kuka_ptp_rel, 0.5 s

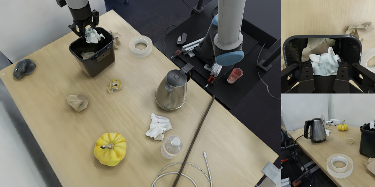R joints -223 -70 80 -99 -90 43, 554 -331 200, -1 1 -100, -100 -7 1, 37. Camera 776 251 780, -30 -34 -89, -74 67 0

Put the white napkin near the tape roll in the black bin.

PTP_REL {A1 0.06, A2 0.53, A3 3.24, A4 -4.01, A5 0.00, A6 -0.21}
GRIP(25.9)
